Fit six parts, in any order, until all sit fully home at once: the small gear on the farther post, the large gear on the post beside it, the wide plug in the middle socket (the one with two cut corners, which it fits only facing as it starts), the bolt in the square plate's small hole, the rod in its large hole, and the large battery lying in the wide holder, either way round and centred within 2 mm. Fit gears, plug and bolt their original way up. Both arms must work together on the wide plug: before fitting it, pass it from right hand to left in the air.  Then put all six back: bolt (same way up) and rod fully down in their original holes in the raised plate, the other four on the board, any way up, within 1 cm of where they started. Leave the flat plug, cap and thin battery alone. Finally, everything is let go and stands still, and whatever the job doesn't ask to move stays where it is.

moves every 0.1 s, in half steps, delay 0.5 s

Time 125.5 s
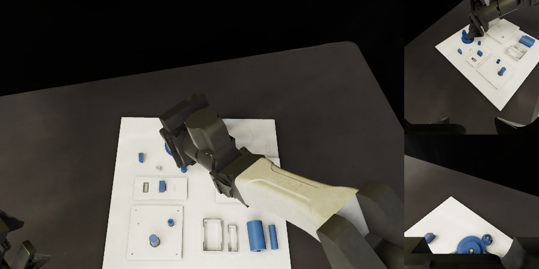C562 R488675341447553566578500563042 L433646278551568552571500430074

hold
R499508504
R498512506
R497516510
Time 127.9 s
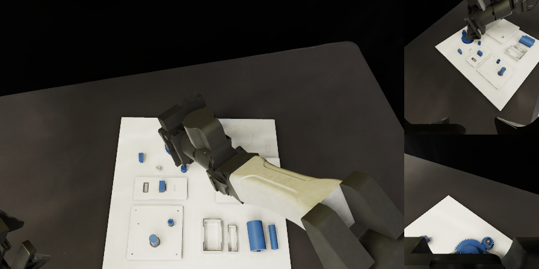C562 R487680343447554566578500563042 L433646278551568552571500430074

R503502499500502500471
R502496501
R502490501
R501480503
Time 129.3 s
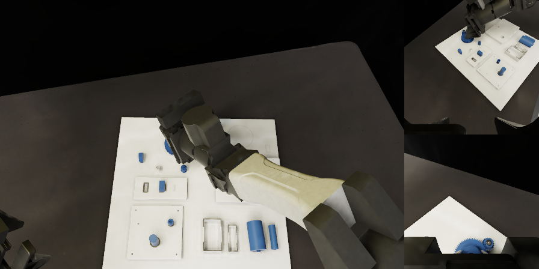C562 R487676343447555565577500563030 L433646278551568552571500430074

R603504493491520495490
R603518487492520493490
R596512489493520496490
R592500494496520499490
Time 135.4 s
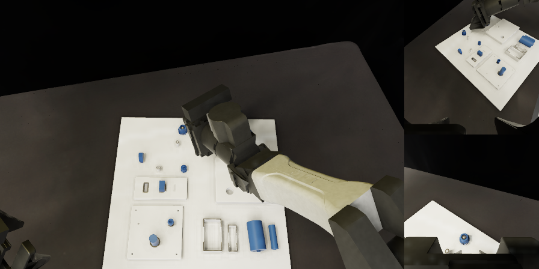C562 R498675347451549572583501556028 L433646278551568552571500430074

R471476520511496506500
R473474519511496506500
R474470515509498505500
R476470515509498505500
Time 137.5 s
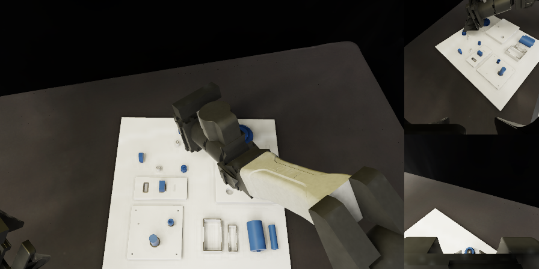C562 R492676351448545573582500557028 L433646278551568552571500430074

R492502504
R495500503
R495498503
R496496501
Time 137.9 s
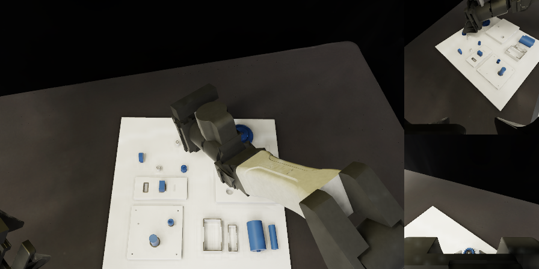C562 R491679352449546573582500557028 L433646278551568552571500430074

R497496501
R497496501
R497498501
R497498501
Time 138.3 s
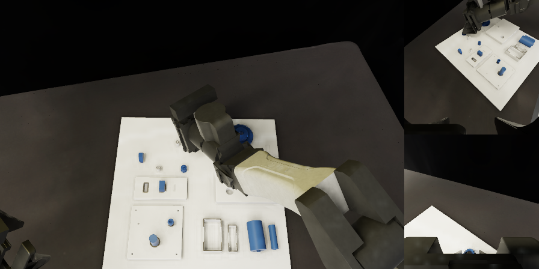C562 R491680352449545573582500557028 L433646278551568552571500430074

hold
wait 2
R498500499502498501472
R498500499502498501472
R498500499500498500486
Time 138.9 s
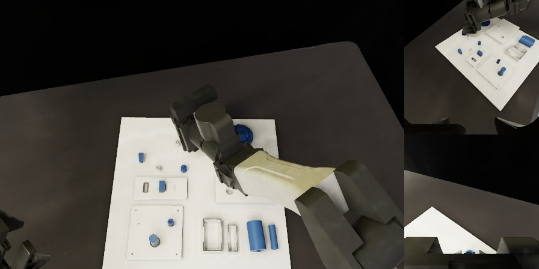C562 R491680352449545573582500557028 L433646278551568552571500430074

R504502501501500498488
R504502501501500498488
R504500501501500498488
R504494501
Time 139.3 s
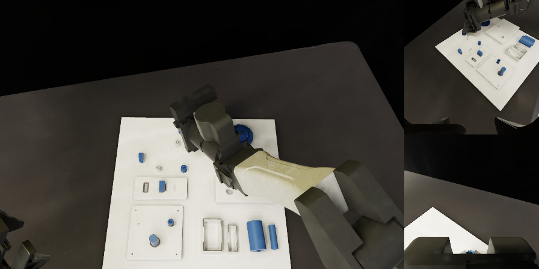C562 R490679352448544573582501558013 L433646278551568552571500430074

R503490503
R501480503
R501472504
R501458504
R500446506
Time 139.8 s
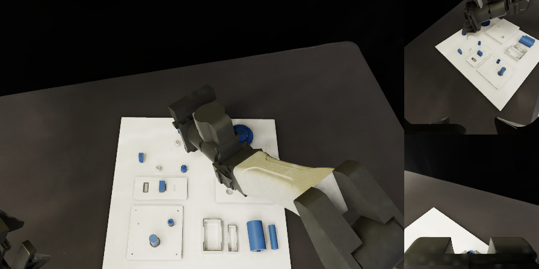C562 R490679352448544573581500558013 L433646278551568552571500430074

R500432506
R501416504
R508396501505502504490
R518376495506502506490
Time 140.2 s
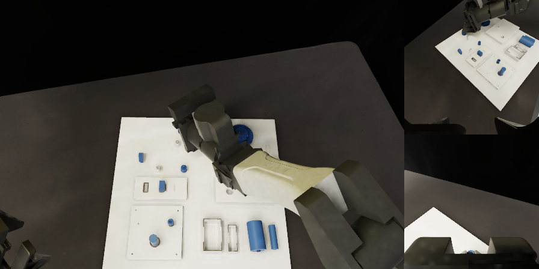C562 R490679352448545573581500558013 L433646278551568552571500430074

R544396480506506506490
R568430465503508503490
R585476450496510499490
R597512447491512495490
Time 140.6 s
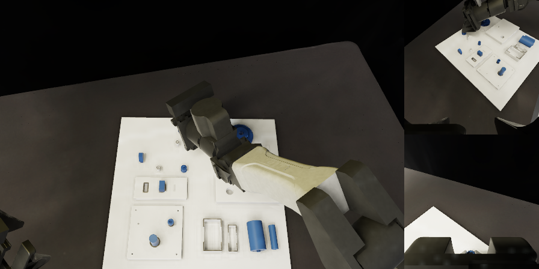C562 R490675352449547572581500558013 L433646278551568552571500430074

R596518449492512498490
R589504453498512499490
R570502466503510503490
R551504478506508506490
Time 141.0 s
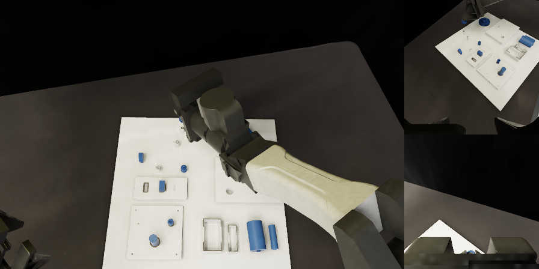C562 R495663349448542575582500557013 L433646278551568552571500430074

R538508487506506506490
R526516490505504504490
R514512496505502504490
R508512501505502504490
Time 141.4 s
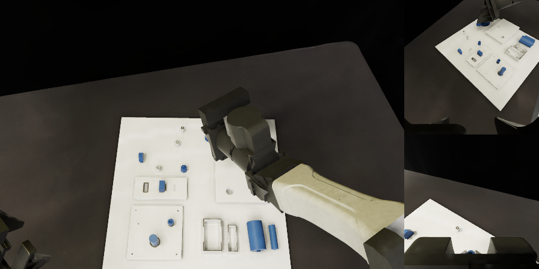C562 R508670341454549575585500552013 L433646278551568552571500430074

R509520499
R511532493
R514536488
R514534488
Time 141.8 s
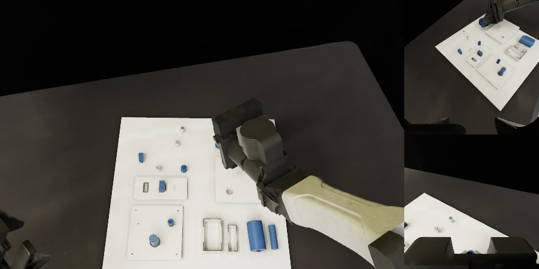C562 R512673340455546577586500550013 L433646278551568552571500430074

R514534490
R514530490
R514524490
R514518488
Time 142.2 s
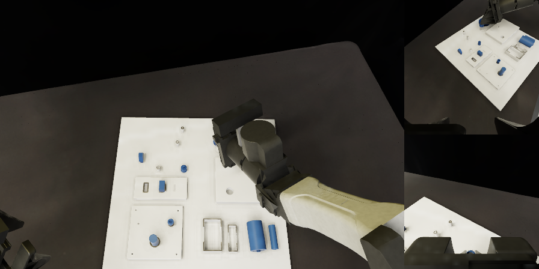C562 R511674341455544578586500550013 L433646278551568552571500430074

R514514488
R514516488
R514516488
R512514489
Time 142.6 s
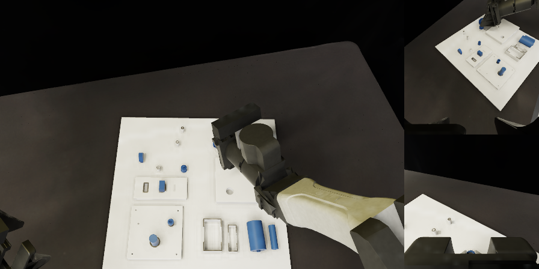C562 R511677341455544578586500550013 L433646278551568552571500430074

R508506494
R505502497
hold
hold
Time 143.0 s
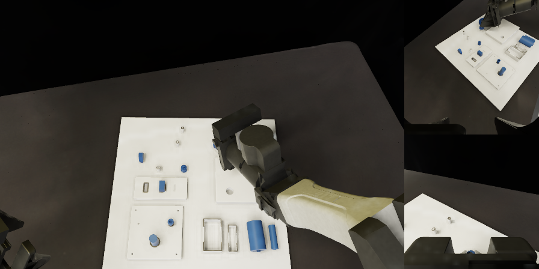C562 R512678341455544577586500550013 L433646278551568552571500430074

R500496500
hold
hold
hold
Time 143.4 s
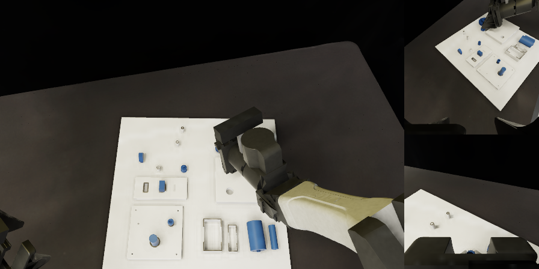C562 R513679340456545577587500550013 L433646278551568552571500430074

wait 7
R500496500500500500516
R500494500500500500516
R500492500502500501516
R500492500
R503474497
R504456493
R507436490
R509426486
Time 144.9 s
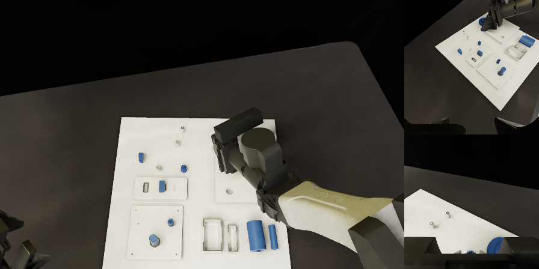C562 R513679340456545577587500550029 L433646278551568552571500430074

R493438464492492493500
R478448445487486489500
R462472429483480486500
R447494416482474484500
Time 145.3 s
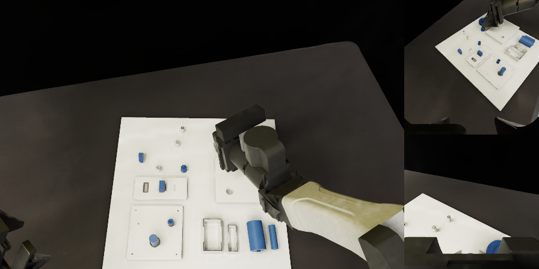C562 R513670339455542579587500550029 L433646278551568552571500430074

R444510413481472481500
R450516415481472479500
R451508417483472480500
R450498421486472483500
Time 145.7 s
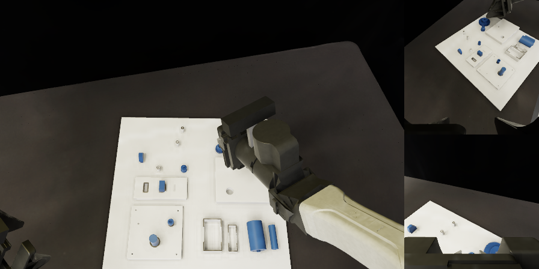C562 R512661334453544577585500552029 L433646278551568552571500430074

R448492420488472486500
R448492420490474486500
R450494421488474484500
R450494419488474484500
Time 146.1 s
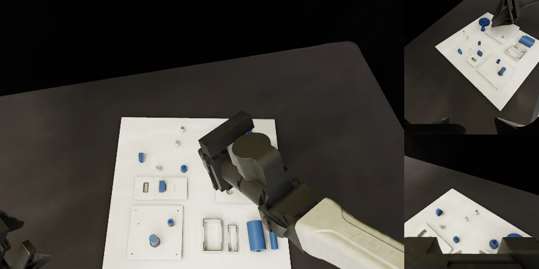C562 R504664320447554565577499564029 L433646278551568552571500430074

R452494422488474484500
R455496423488476484500
R457502425488478484500
R461508433488480484500
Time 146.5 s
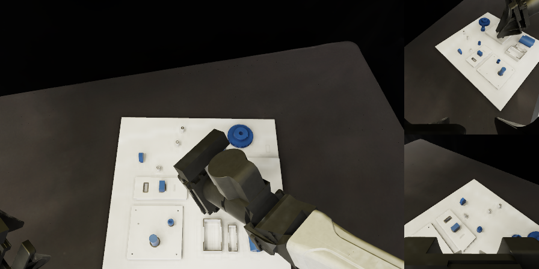C562 R496664307442561554567499574029 L433646278551568552571500430074

R466514443490482484500
R471520453490486484500
R478524464490490486500
R481526475491494489500
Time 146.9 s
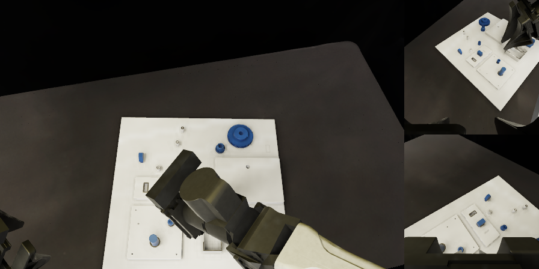C562 R488662295439566543556499583029 L433646278551568552571500430074

R480526483493496489500
R477526486494496492500
R476524488494496492500
R476520490495496494500
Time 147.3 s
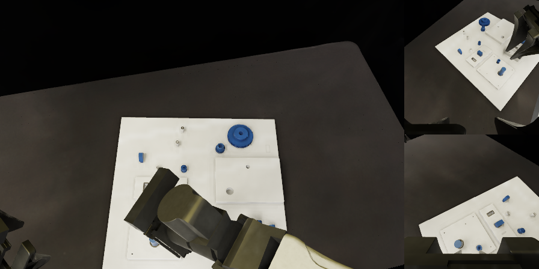C562 R483662288438570536549499587029 L433646278551568552571500430074

R473518491495496494500
R473516491497496497500
R475514492
R479510493
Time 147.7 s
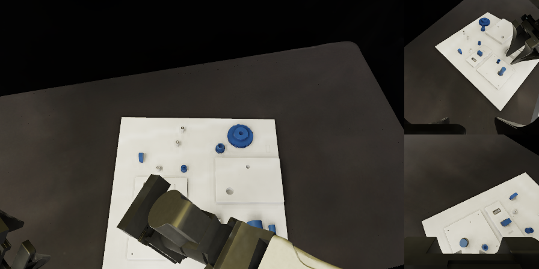C562 R482666286440573533548499588029 L433646278551568552571500430074

R480506496
R480506496
R480506496
R483506495
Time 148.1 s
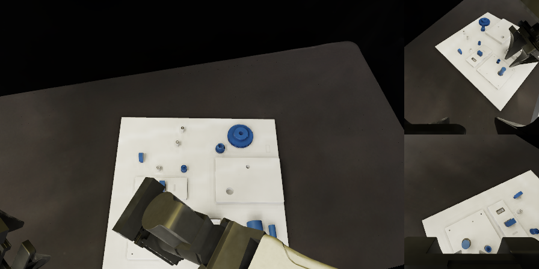C562 R481667286441574532547499588029 L433646278551568552571500430074

R488500498
R494498500
R497496503
hold
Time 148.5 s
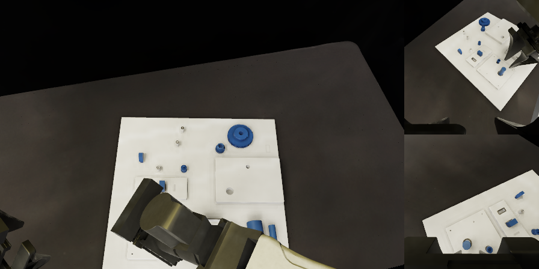C562 R480668285441574531546499589029 L433646278551568552571500430074

hold
hold
hold
R499514502
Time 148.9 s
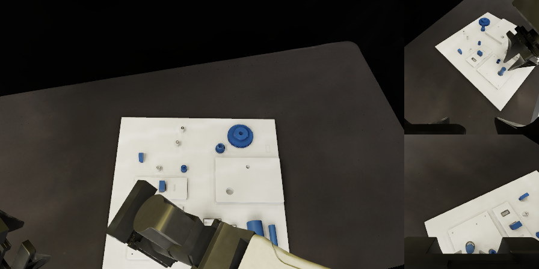C562 R479668285441574531546500589029 L433646278551568552571500430074

R497524501
R495534503
R495536503
R497532501
R503532499
R505534497
R506536495
R508536494
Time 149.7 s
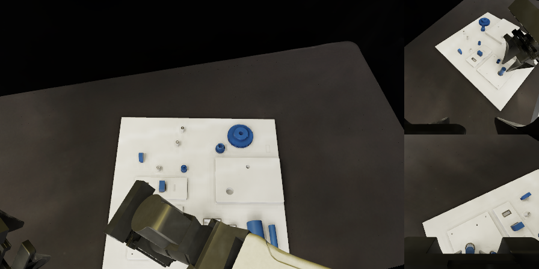C562 R477671286441575531546500589029 L433646278551568552571500430074

R508534494
R508532494
R508526494
R511522493
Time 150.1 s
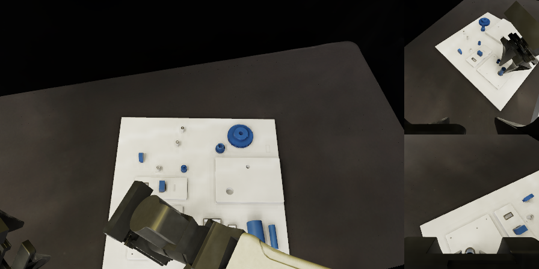C562 R476674286440574531546500589029 L433646278551568552571500430074

R511520493
R511520493
R513520494
R511516493
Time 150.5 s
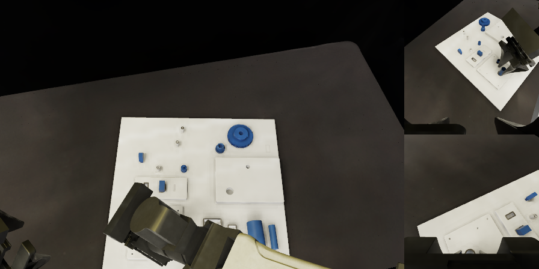C562 R476675286440574531546500589029 L433646278551568552571500430074

R506508495
hold
hold
hold
